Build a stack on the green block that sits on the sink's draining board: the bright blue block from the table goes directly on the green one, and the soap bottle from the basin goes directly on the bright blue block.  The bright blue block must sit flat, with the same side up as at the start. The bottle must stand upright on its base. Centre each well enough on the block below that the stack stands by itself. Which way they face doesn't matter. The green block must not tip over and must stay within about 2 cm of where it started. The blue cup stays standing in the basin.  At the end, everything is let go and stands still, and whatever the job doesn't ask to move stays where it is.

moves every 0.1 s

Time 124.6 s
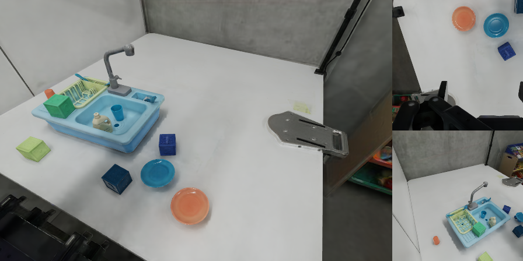C545 R486515321524597499420520556088e399432226

R499512506501504501492
R498524512501507502492
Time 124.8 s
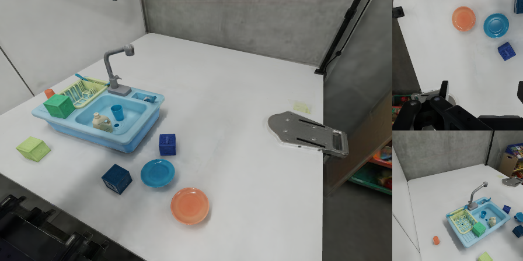C545 R486515321523597498420520557083e400432227

R497536519502511503494
R497544525503513503500
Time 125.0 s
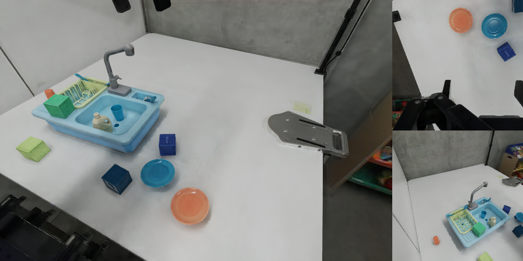C545 R486519322522597498422519560080e401432229

R497547527503514503500
R497548527503515503500
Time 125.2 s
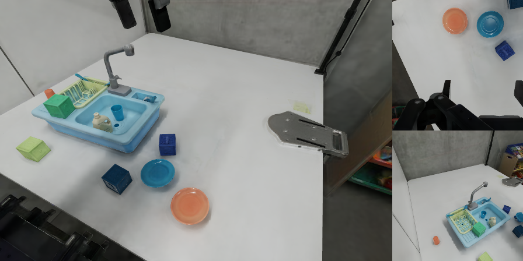C545 R485527326520598497427517566080e404432234

R497547527503515503500
R497546527503516503500
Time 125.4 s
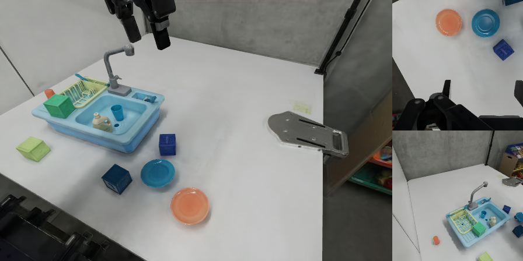C545 R485534330518598496431516571080e407432239

R497545527504516503500
R498544528504516503500
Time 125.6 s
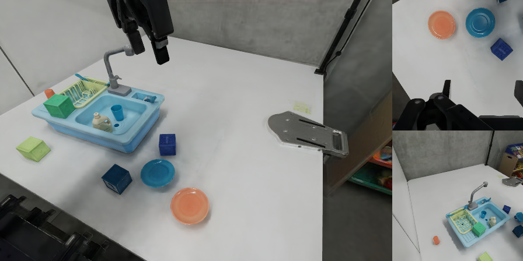C545 R484541333517599496436514576080e410432243

R499544529504515503500
R499544529504515503500
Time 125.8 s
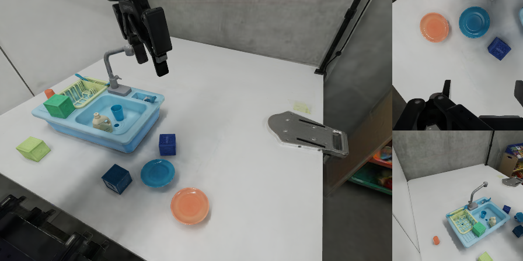C545 R483548336515599496441512580080e413433248

R500544529503516504500
R500544529503516504500
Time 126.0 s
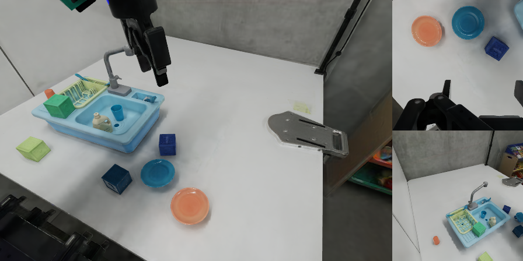C545 R483554338513599496447511584080e416434252

R500545529503516503500
R500546529503516503500
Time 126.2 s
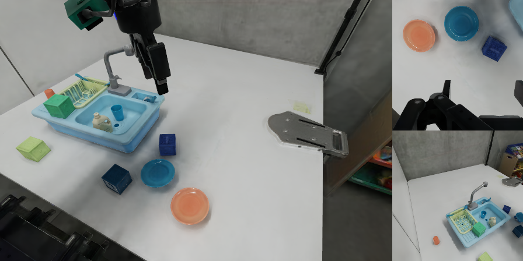C545 R482561341511599496453509588080e420436257

R499546528503516503500
R499547527504516503500
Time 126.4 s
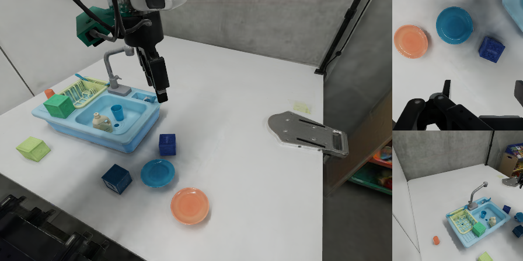C545 R482568344509600496459508591080e423438262

R500547526504516503500
R501547524503515503500
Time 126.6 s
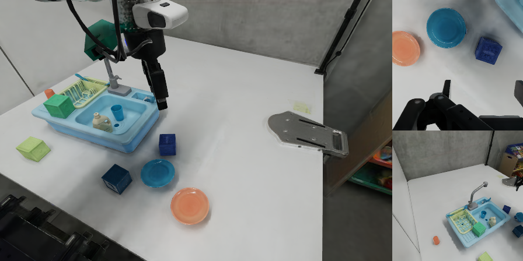C545 R481575347507600496465506594080e426441267

R501548522503515504500
R501549521503516504500
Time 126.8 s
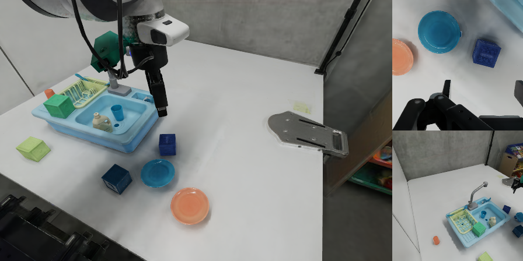C545 R481582349505600497472504596080e429444271

R501549521503516503500
R502550519503515503500
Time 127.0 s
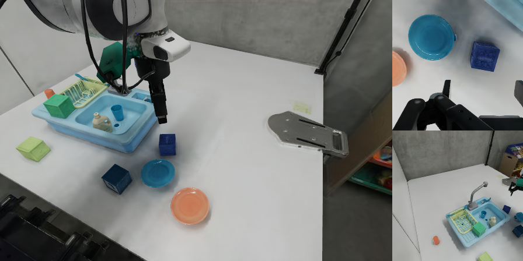C545 R481589350503600497478503598080e431448275

R502548518503514502500
R502544515503513502500
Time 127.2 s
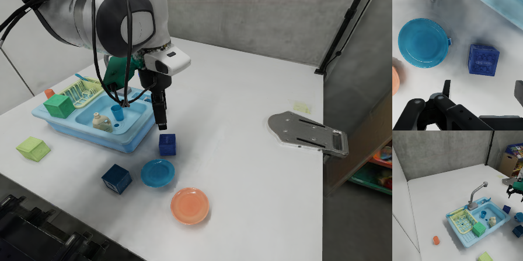C545 R480594351502600498483502598080e433450279

R502536513502511502500
R502530512502508501500
